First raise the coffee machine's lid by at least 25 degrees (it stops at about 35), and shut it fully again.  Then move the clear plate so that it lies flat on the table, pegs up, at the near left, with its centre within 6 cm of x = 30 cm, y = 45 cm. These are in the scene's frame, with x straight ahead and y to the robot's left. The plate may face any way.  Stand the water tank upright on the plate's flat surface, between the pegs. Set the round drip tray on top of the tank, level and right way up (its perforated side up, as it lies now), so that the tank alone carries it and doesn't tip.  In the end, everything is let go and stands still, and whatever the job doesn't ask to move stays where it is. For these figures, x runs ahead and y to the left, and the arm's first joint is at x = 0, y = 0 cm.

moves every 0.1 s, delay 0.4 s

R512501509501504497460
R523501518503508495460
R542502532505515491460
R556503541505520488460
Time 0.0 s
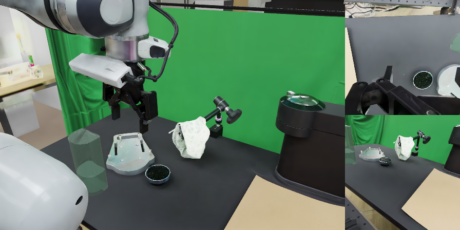C526 R476578388496600502420495560084e416498285

R567504548505524485460
R573503553504525484460
R575503556504526484460
R575504558505526485465
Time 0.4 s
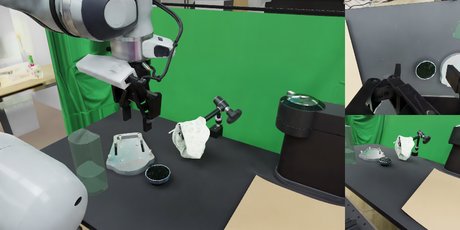C526 R480578392499600507423495564063e416497287

R575505560506526485474
R575506561507527485483
R575507561507527485492
R575508562508527485500
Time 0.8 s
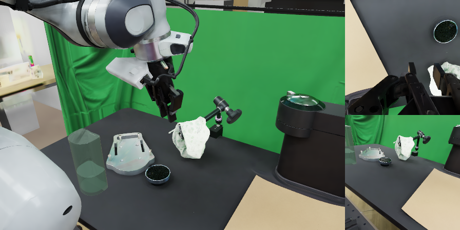C526 R502579407520597513443501582022e420489304

R575509563507525486500
R575510565506523486500
R576511566505521487500
R577512566504520487500
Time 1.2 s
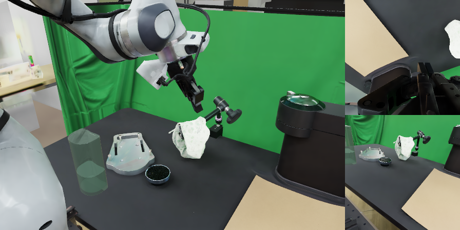C526 R523581422540591511466504594000e431483324

R579514566503520487500
R579515566503520487500
R578518567502520486500
R577520567502520485500
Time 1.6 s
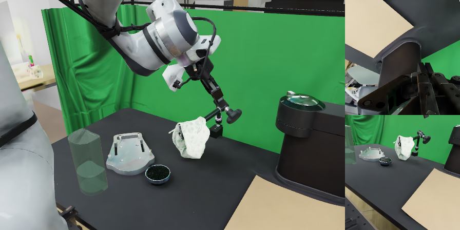C526 R540583435555583505485504599000e448483339

R574520563501519485500
R570520559501519486500
R559515549501516488500
R549511540501513490500
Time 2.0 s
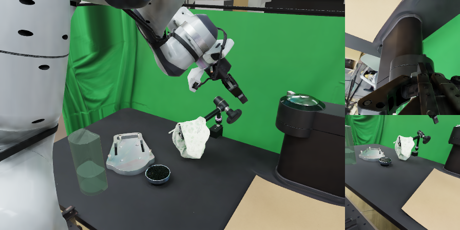C526 R564587452567574494506503600000e475495354

R534505527501509493500
R522499516501506495500
R514495508500504496500
R509493504500503496500
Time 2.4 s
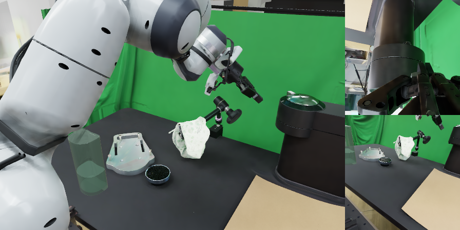C526 R581593466573566483521502598000e488512371

R507493501499502497500
R505494500499501497500
R504496500
R502498500
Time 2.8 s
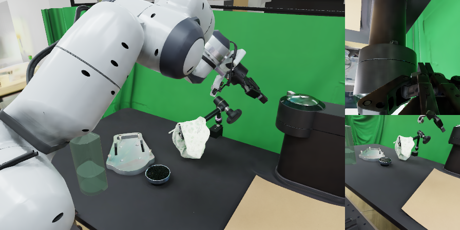C526 R587595471574564480526500596000e490522378

hold
hold
hold
hold
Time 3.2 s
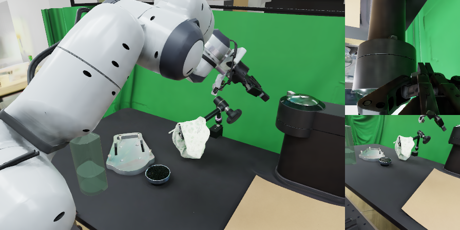C526 R588594471576562479527500596000e490523379

hold
R501504494500495500500
R503509488500490500500
R504514482500491500500
R504515474500493501500
R502513470501496501500
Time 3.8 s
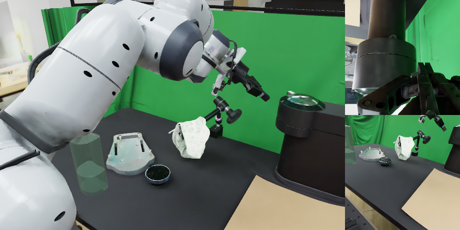C526 R588594471576561478527500596000e490523379

R499510470501497501500
R499506475
R500502479
R501499483
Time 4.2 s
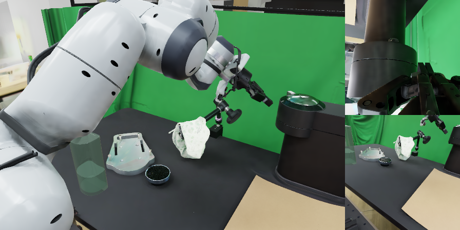C526 R591598469577561482522501598000e492522376

R503498485
R502498487
R502498487
R502498487
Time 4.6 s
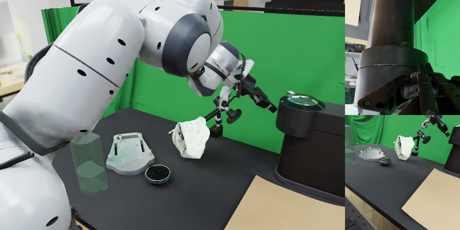C526 R594601463577561483521501598000e493520374

R502498486
R503495485
R504493484
R505487483
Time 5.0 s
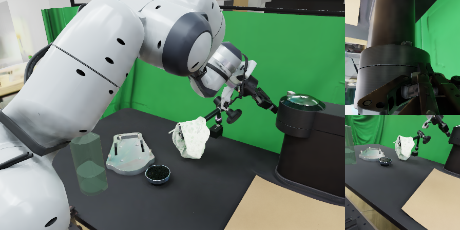C526 R595601462577561483520501598000e493519373

R506482482
R507475481
R508469480
R509464478
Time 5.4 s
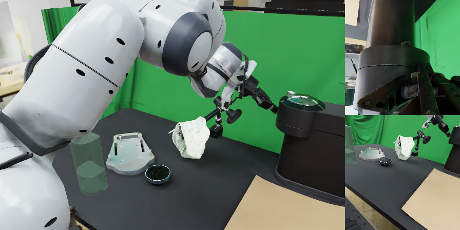C526 R595601462577561484520500598000e493519373

R510461475
R512460473498500502500
R513460472498500503500
R515462471498501503500
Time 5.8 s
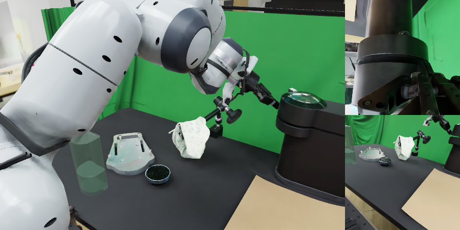C526 R596596463579560486519498598000e492517372

R516464470498501504500
R517466469498501504500
R518468468497501504500
R519470467497501504500
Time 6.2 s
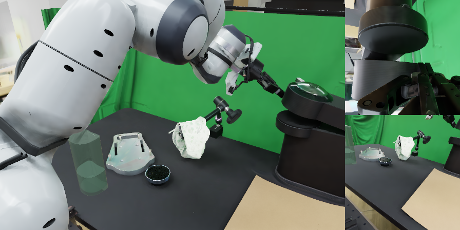C526 R598586462579559487519497598000e491514370

R520472467497501504500
R519476467498502504500
R518480467498502505500
R516486468498502505500
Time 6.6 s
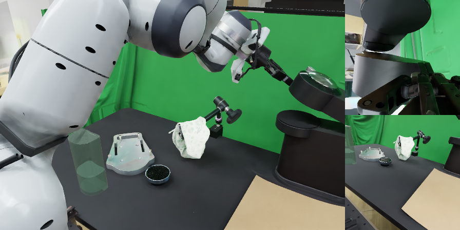C526 R601573460580559487518497598000e490510367

R515490470497502505500
R511498473497502505500
R508503475497501505500
R505508476497501505500
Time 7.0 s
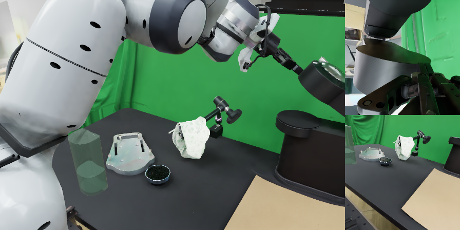C526 R606564457580558487518497598000e489509365

R504509477497502505500
R500500500500500500500
hold
hold
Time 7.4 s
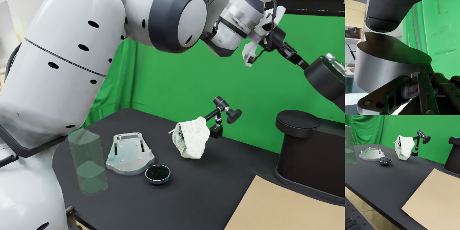C526 R608559455580558487518497598000e489508364

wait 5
R501489495500500501500
R502478490499501503500
R503467485498501504500
R501461481498500506500
R505458479498500506500
R508458478498499505500
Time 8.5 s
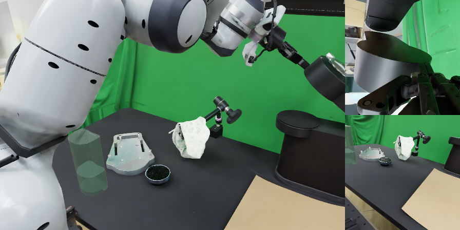C526 R609558455581558487518497598000e489508364

R515470477498499504500
R521482477499498504500
R523503478499498504500
R524518481499498504500
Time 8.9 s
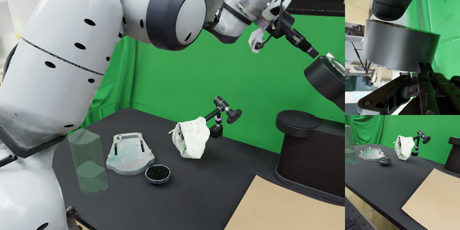C526 R611547450579559485520498598000e489507363

R509531495500497503500
R494540507500497503500
R478544517501497503500
R469543520501498502500
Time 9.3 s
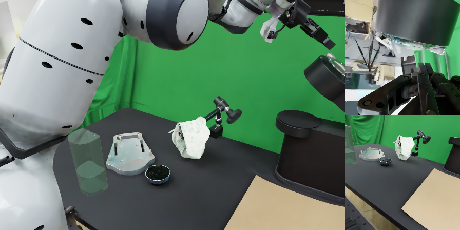C526 R618541443579559483522499598000e490507361

R467541520
R467543519
R469546516
R472548514
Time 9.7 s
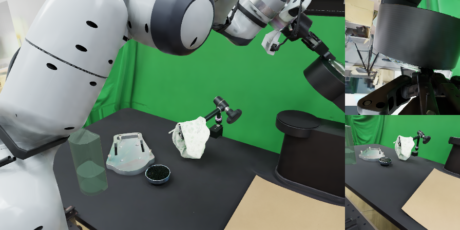C526 R618551444577561483521501598000e492508362

R475549512
R478550511
R482543509
R485537507
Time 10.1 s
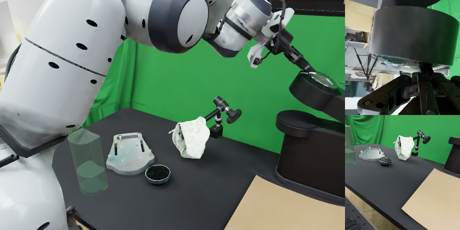C526 R610563450577562483521501598000e490509364

R488529506
R489525505
R490523505
R489523505
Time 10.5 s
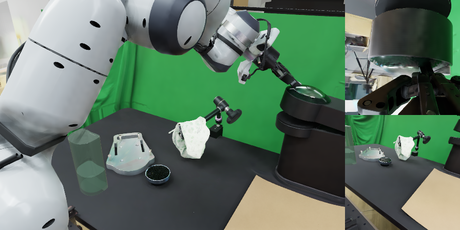C526 R604577453577562483521501598000e490510367

R491518504
R493512502
R494510501
R494510501
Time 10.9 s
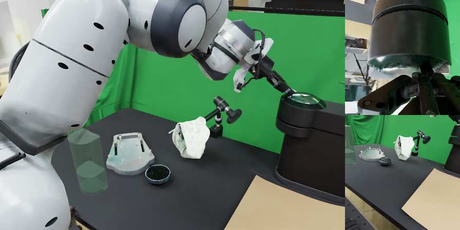C526 R602584455577562483521501598000e490512368

R494510501
R494510501
R494510500
R494510500
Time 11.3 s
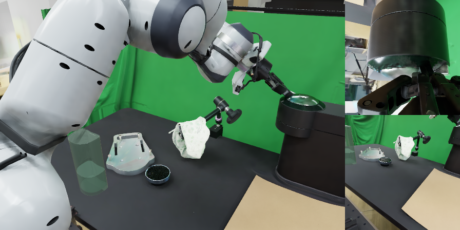C526 R602585455577561483521501598000e490512369

R494510499
R494510499
R494510499
R494510499
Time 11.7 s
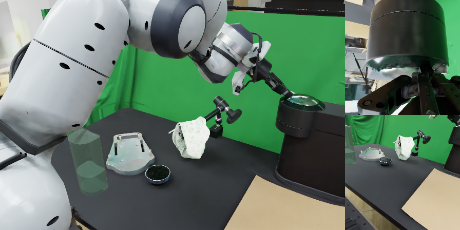C526 R602585456578560483521500598000e490512369

R493495499
R492480500
R470474506501497506540
R449468511502495510540
R426474517501493515537
R412482518500492517528
R405494516499491518520
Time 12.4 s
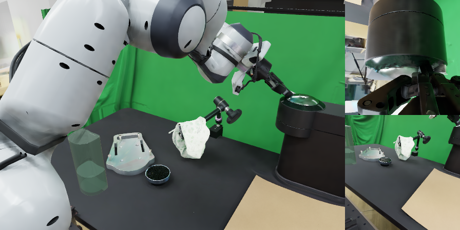C526 R602585456578560484520500598000e490512369

R405502513497492518511
R407509511497492518500
R409513511496492518500
R410514511496491517500
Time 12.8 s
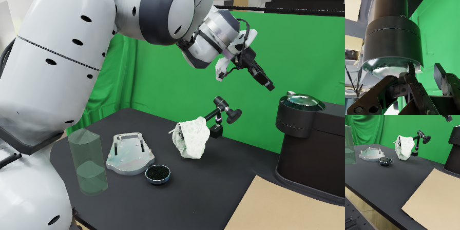C526 R583579465571570492514497599033e484506367

R411514512496491517500
R411514512497491517500
R412513513497491517500
R413513513497491518500
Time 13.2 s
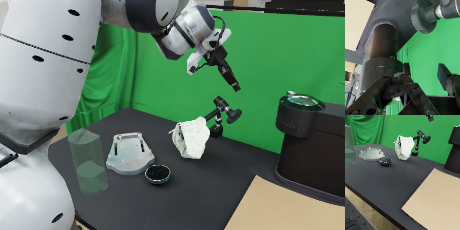C526 R560583473560580497508498600040e478502366

R413513514497491518500
R415515515496491518500
R415519517496491517500
R419530519496491516500
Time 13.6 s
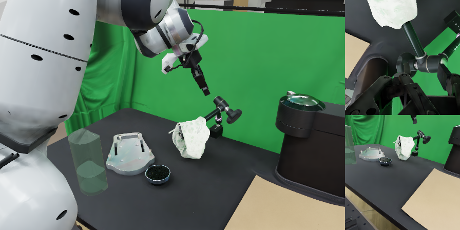C526 R531591481544590502499499600040e474501368

R423539520496491516500
R431550520496492516500
R437556522497493515500
R442561525498493515500
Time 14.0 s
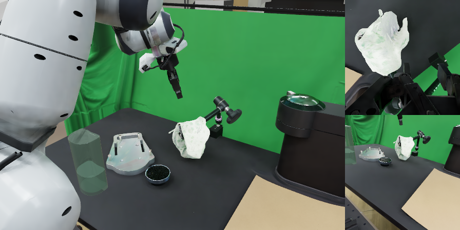C526 R505598487530595503492499600040e471502371

R443563526499494515500
R447560526499495514500
R451556525499496513500
R462542523499497510500
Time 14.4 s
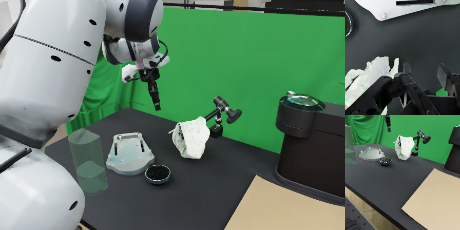C526 R487611491519598501486502599040e471506377

R470531521500497509500
R483514518500498506500
R492502515501499505500
R498494512501499503500
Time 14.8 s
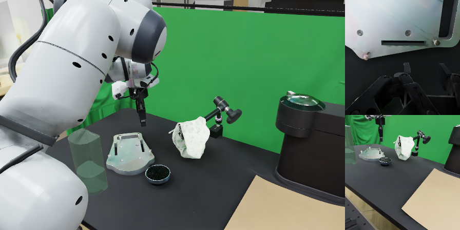C526 R469634496507600499480502598040e472518387

R500491510501499503500
R499490508501499503500
R498491507501499503500
R499493506
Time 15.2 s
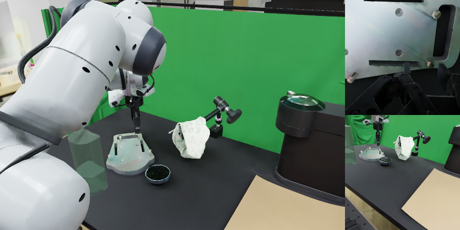C526 R463642498503600499479502598040e472525391

R499496503
R500498501
hold
hold
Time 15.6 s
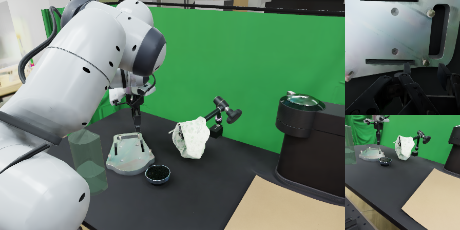C526 R463641500501600500479500598040e472525391

hold
hold
hold
hold
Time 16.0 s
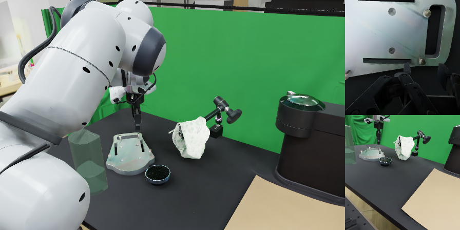C526 R463640501500600500478500598040e472526392

R500511501
R501522503499500499500
R501531504
R500537506
R500535507
R500532509
R501521509
R502512509
R502505508
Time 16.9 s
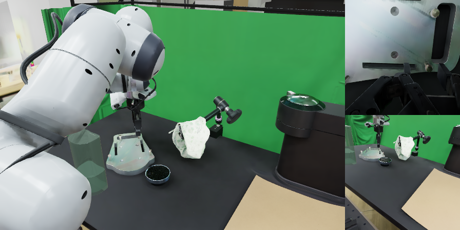C526 R463648500500600497478503598040e471529394

R502501507
R502501506
R502501506
R502502504
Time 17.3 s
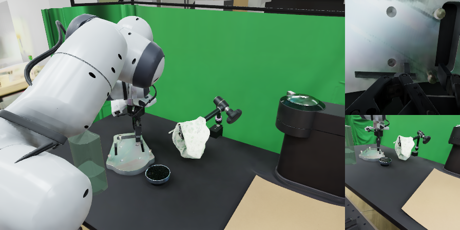C526 R463654500500600497479503598040e471534396

R502502503
R501502502
hold
hold
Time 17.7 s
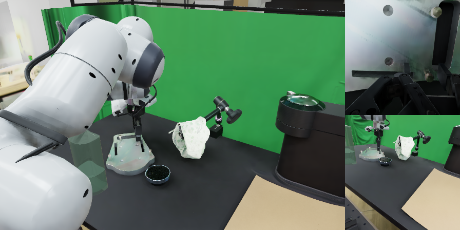C526 R463654501500600498478502598040e471534396

hold
hold
hold
hold
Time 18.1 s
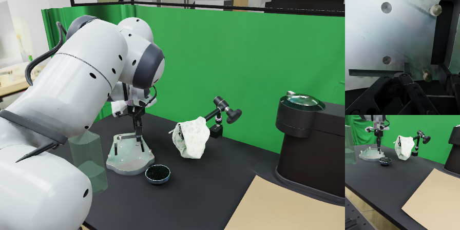C526 R463655502501600499477501597040e471534396

hold
R500500499499500500460
R500500499499500500460
R500500499499500500463
R499500499499500500472
R499501498499500500481
R499501497499500500488
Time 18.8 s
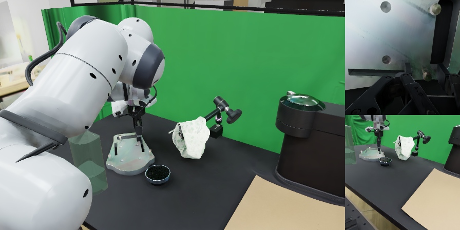C526 R463655502501600499477501597033e471534396

R499501497499500500488
R499501497499500500488
R499501497
R499501497
